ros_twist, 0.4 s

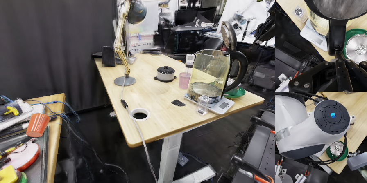R 313 -184 275, 27 15 -95, 49 -87 0, 0. Camera 216 525 388, 65 -58 -49, -67 -74 -1

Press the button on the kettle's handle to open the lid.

twist: {linear: {x: -0.076, y: -0.042, z: 0.118}, angular: {x: -0.01, y: 0.00, z: 0.00}}
gripper: {position: 0.044}
